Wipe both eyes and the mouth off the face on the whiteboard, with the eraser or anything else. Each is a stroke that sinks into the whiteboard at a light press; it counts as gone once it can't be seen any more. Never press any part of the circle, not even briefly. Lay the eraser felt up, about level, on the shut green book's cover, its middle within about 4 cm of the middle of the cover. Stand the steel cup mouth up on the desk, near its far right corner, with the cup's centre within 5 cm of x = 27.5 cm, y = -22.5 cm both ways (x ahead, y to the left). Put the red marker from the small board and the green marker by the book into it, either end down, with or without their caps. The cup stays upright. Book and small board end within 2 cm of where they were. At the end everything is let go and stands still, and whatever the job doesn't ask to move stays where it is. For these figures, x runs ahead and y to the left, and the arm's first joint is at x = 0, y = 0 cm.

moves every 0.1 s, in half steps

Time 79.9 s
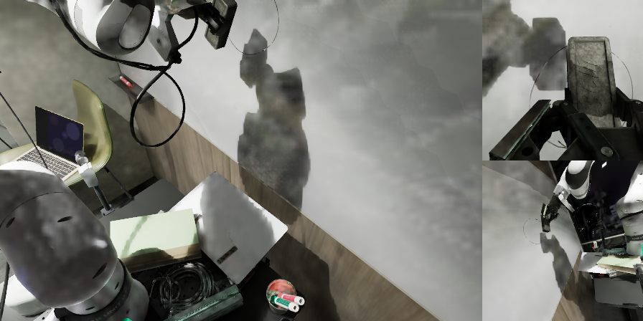C544 R488563429541554574440455566050e402519287

R497498486
R501500491
R502500495
R504500499
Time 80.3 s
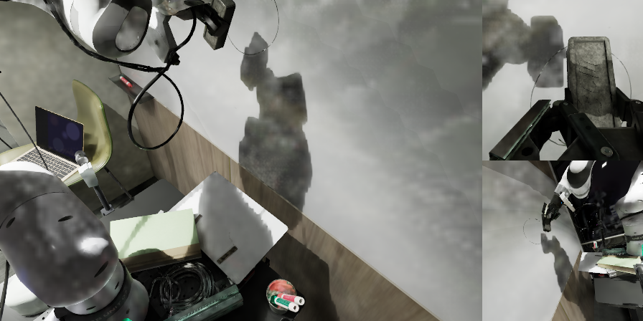C544 R488563427541553574439455566050e401519286

hold
hold
hold
hold
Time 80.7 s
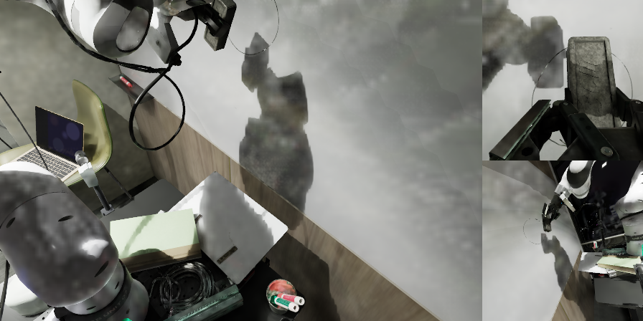C544 R488563427541554574439456566050e402519285

hold
R500498504
R501498504
R501498504
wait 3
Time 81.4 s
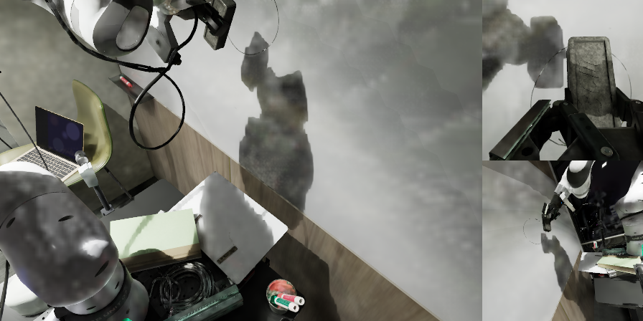C544 R488563427540554574439456565050e403519285

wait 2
R489522498494484496490
R476544494491470493490
R464564490487458490490
R457578484487452490490
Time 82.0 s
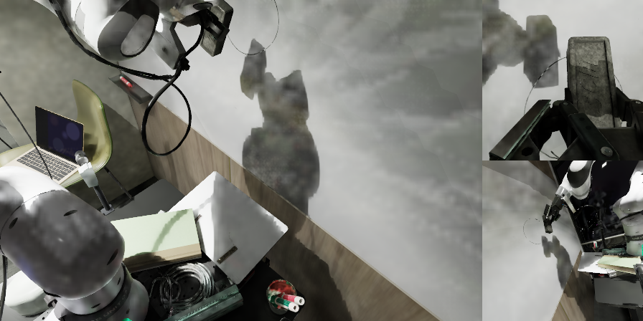C544 R485568427531556577428461558050e410518281

R454580481489450487490
R452580480489450487490
R452580480490450487490
R448580477492448486490
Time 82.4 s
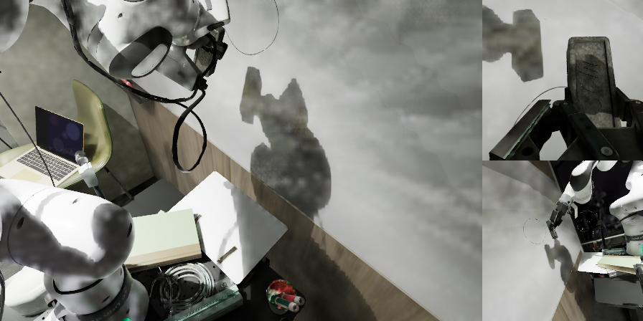C544 R480580425514561578413469539050e426518275

R445582474495448487490
R442584471497446486490
R440584467500446489490
R438584466502446489490
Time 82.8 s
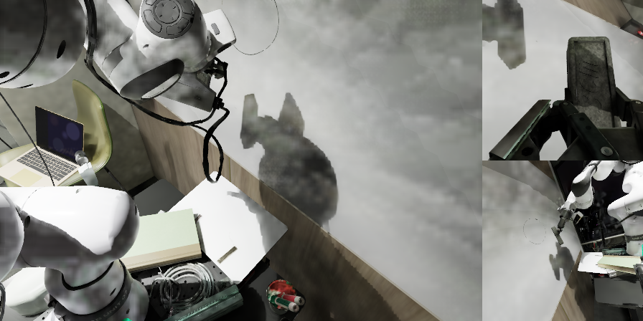C544 R474593423498563578404476517050e440520272

R449558473503460492490
R447558473506460493490
R445562474505456492490
R452552476504462494490e559534475
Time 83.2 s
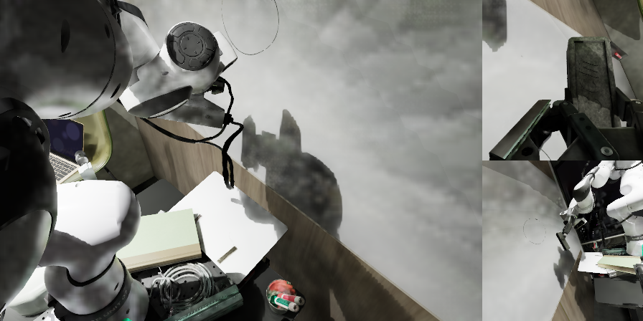C544 R469604420484563576402479497050e452524269

R449558475506460493490
R448562475506458493490
R453554478507464495490
R450560476507462495490
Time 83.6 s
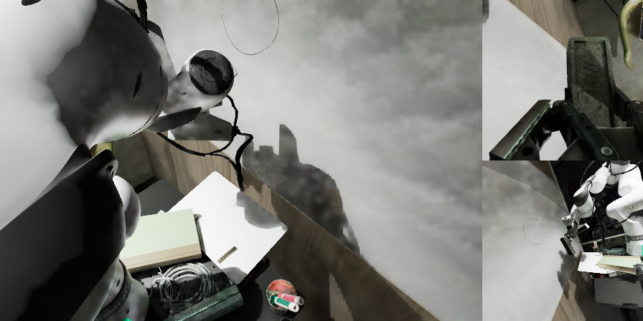C544 R465613417473563573404482479050e460527269

R448566475509458495490
R451556478507464495490
R449562479509462495490
R446566478509458495490
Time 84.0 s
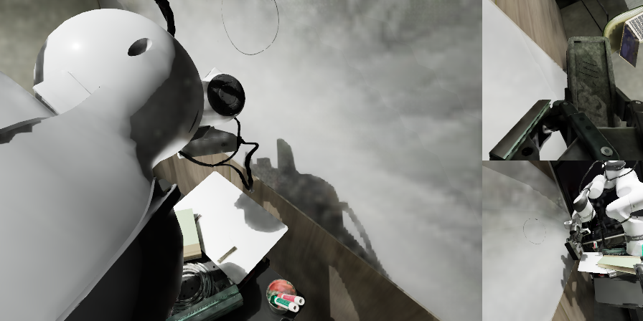C544 R460623413462562568409486462050e468531270

R452558480509462496490
R449562479507460497490
R450564481509458496490e554524528
R456552485509464496490e545518528
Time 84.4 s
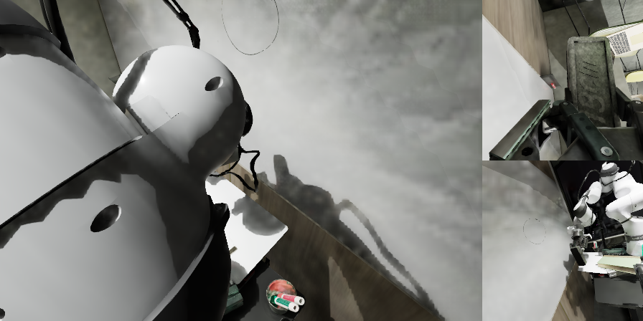C544 R455634410450561562417489445050e476534273

R457560484507462495490
R457568482507458495490
R462562485504462494490
R460572481503460492490
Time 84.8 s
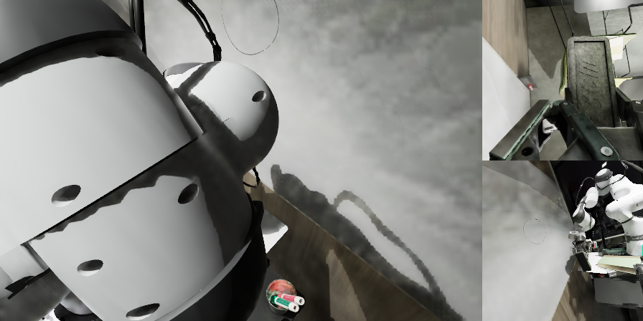C544 R450643407441559555428492431050e482536279

R457576478503456492490
R462568478503462492490
R460574479503460492490
R458578475503456492490
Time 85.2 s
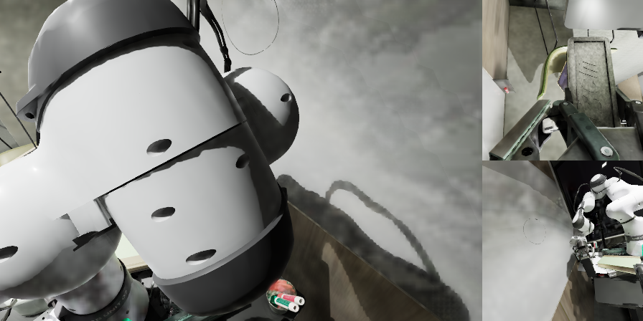C544 R446653405434560545442497419050e488539287

R462568478503460492490
R466566483502468495490
R472560487501476497490
R472558489501480497490
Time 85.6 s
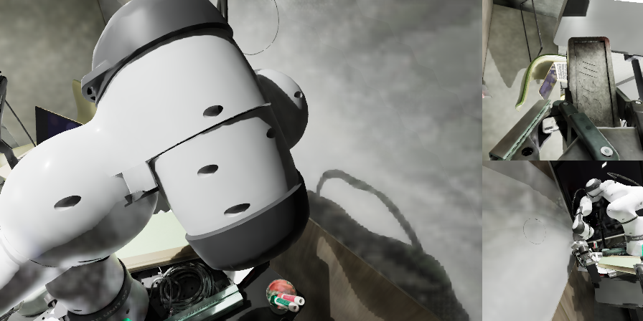C544 R444663402430562536453499412050e493541296

R473550491502484499490
R473540496503486501490
R474532499503488501490
R475526501503490501490
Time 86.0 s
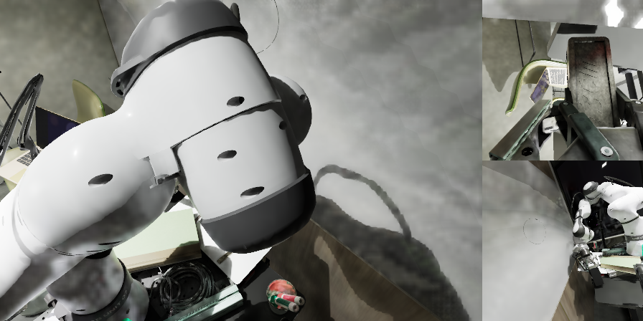C544 R443670401429562532458499409050e496544301

R475518503503492503490e527538504
R475518503503494503490e527538502
R476518505
R476514505
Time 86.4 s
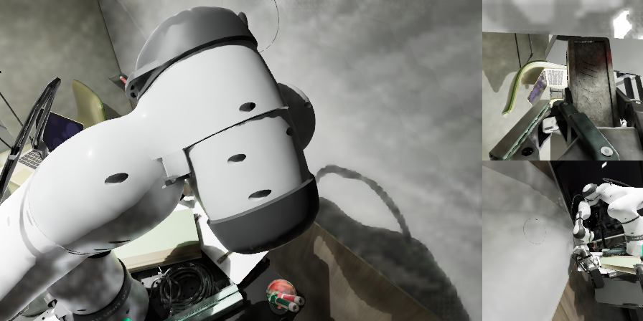C544 R443672400428562531460499409050e497546302

R474512506
R475512508
R476512505
R477512507
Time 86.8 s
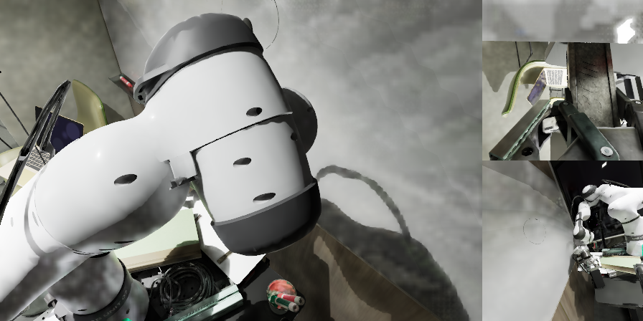C544 R443673400428561531460499408050e498547302

R477508507
R477506507
R477506507
R478506504
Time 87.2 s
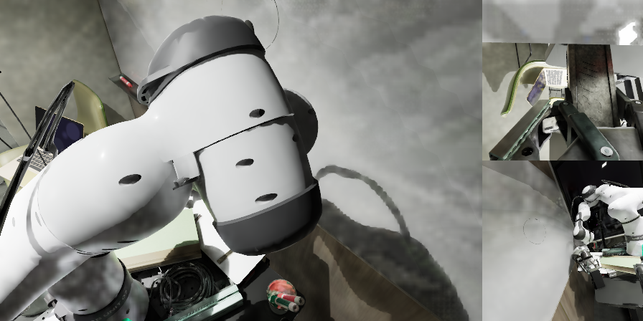C544 R442674401427561531461500408050e499548302

R478504504
R482502503
R489500500
R495500498
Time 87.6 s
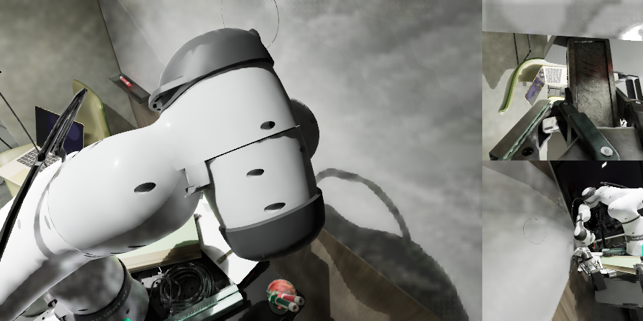C544 R440674402427561531461501408050e500551303

hold
R502500495
R502500495
R503500497
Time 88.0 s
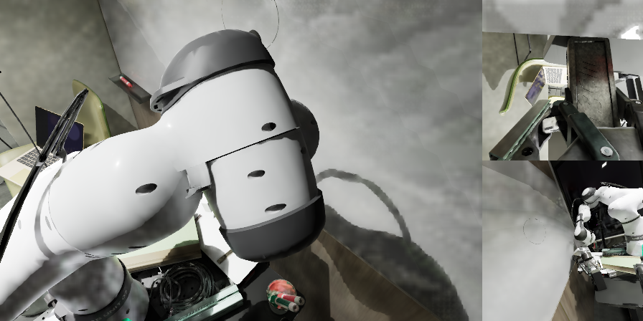C544 R439674402427561531461500408050e500551303

R503498497
R503498497
R503498497
R503498497
R503498497
R503498497
R503498497
R503498497
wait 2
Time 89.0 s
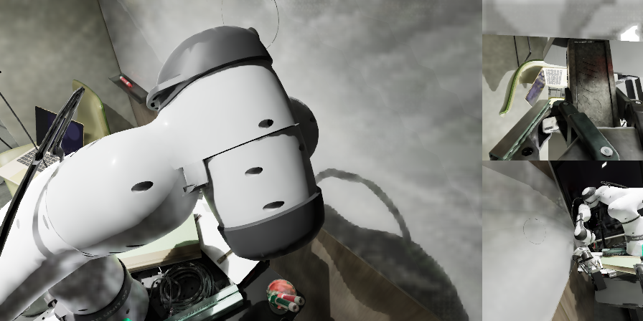C544 R440674401427561531461500408050e500550303

hold
hold
hold
hold
R498498501500500500539
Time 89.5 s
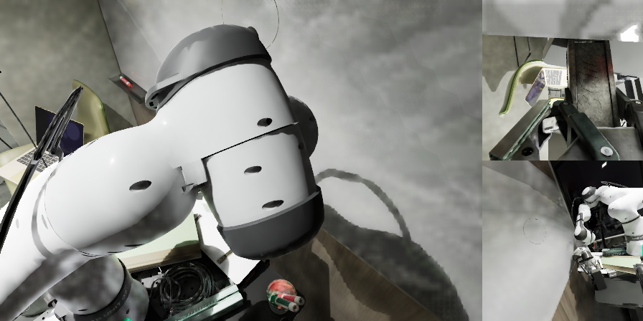C544 R440674401428562531461500408050e500550302

R499498503500500500539
R499500503500500500539
R500500500500500500532
R500500500500500500524
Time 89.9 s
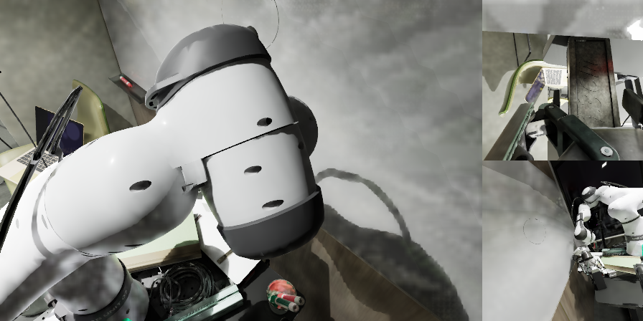C544 R440674401427562531461500408078e500550302

R500500500500500500515
R500500500500500500506
hold
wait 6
R500492500493500488500
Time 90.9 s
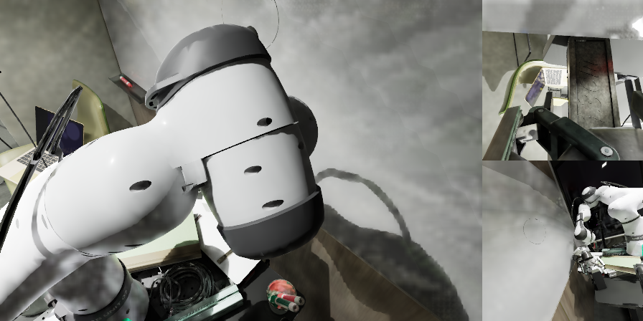C544 R440674401428562531461500408089e499549303

R500484500487500473500
R502476499481500458500
R503476492478498449500
R505480485474498444500
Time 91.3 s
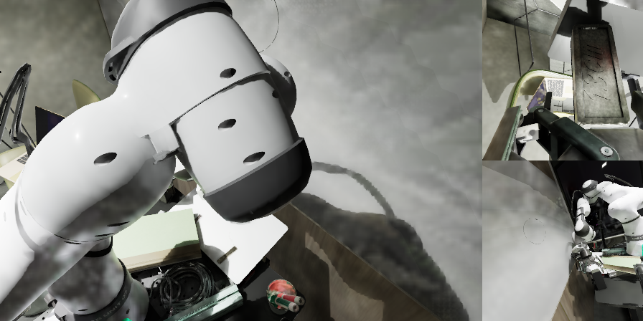C544 R439669403437573527460500408089e491539307

R511484483472498440500
R515488483472500440500
R520490486474500439500
R524494489476502438500
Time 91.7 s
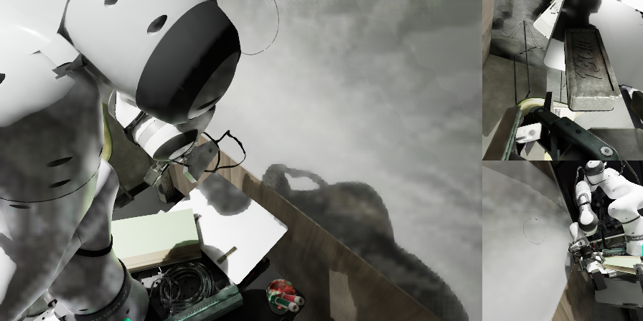C544 R437665401456588517462499408089e470522315

R525496492476502438500
R528498494477502440500
R528502495477502440500
R528506494476502443500
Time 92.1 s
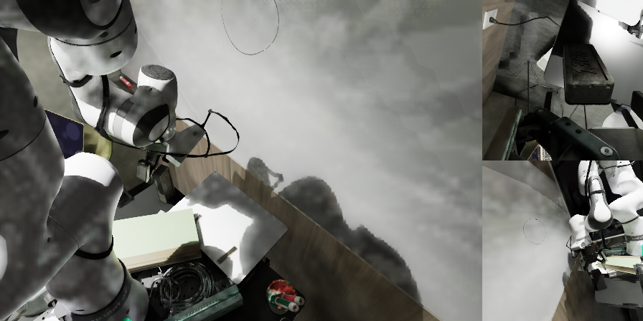C544 R438664400483598506462499408089e446514322

R527508498476502445500
R524506506480502448500
R522502517481502452500
R518504523483502451500
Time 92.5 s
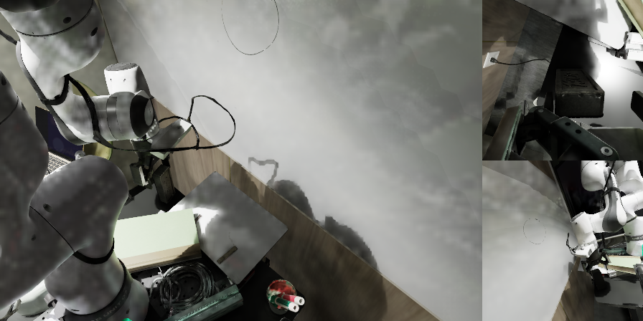C544 R439667397509599494461497408089e431513328

R515504528482502449500
R512508530484500448500
R508508531484498448500
R507504534490496459500e400534545
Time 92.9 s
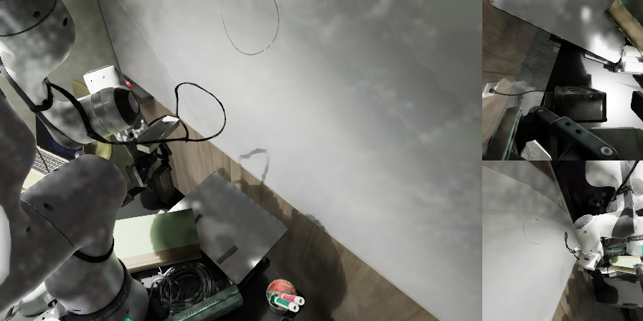C544 R441670396530594483460497409089e417517334

R505504535490496459500e403540542
R504504533489498459500
R502500532491498467500
R499496535496498478500
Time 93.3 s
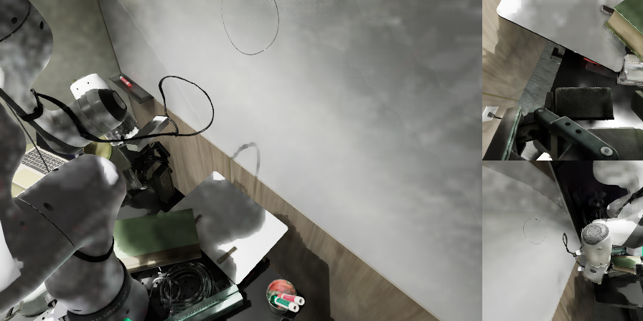C544 R442672396547586477460497408089e404522340

R496492534501498487500
R493488531502500495500
R489486528
R485484527
